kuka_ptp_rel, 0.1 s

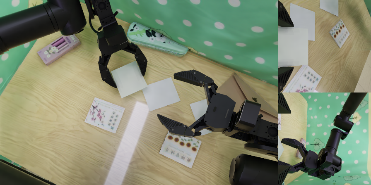R joints 9 -24 -6 -123 -17 22 83, 339 -67 196, 2 98 -20, 100 -2 1, 107. L joints -58 33 -72 -71 14 -16 -85, 378 39 60, -43 -53 -73, -71 70 -9, 88. Camera 184 -72 765, 23 9 -97, 38 -93 0

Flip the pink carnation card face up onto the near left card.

R: PTP_REL {A1 0.24, A2 -0.06, A3 0.15, A4 0.40, A5 -0.92, A6 -0.67, A7 -0.49}
R: GRIP(107.8)
L: PTP_REL {A1 0.53, A2 1.15, A3 0.88, A4 -2.21, A5 2.22, A6 1.48, A7 0.48}
L: GRIP(76.9)
